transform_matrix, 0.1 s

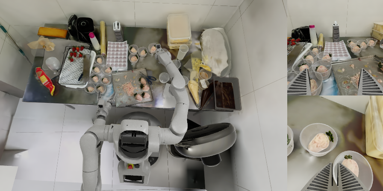R 808 -169 52, 61 -3 -79, 26 -94 23, 12. L 340 260 177, 93 1 -37, 0 -100 -2, 119. Camera -40 -36 1334, 30 0 -95, 5 -100 2
right matrix: 0.753 0.255 0.607 0.808 0.341 -0.940 -0.027 -0.169 0.563 0.227 -0.794 0.052; gripper: 0.012
left matrix: 0.367 0.000 0.930 0.340 -0.016 -1.000 0.006 0.260 0.930 -0.017 -0.367 0.177; gripper: 0.119

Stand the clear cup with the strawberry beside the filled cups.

right gripper: 0.014
